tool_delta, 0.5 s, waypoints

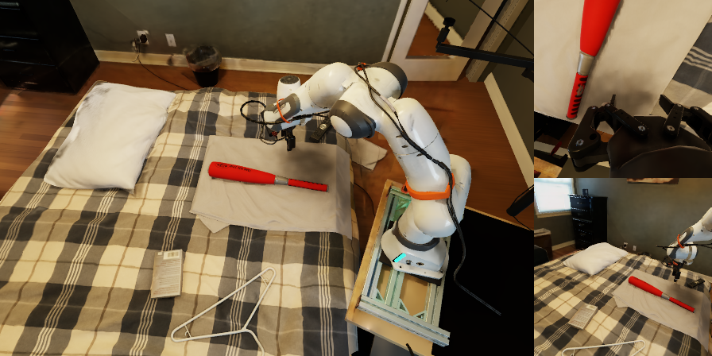R 86 1079 962, 1 100 -1, -26 1 97, 87. Camera 1187, 0 81 58, 100 0 0

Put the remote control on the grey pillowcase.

R312597510499502433501
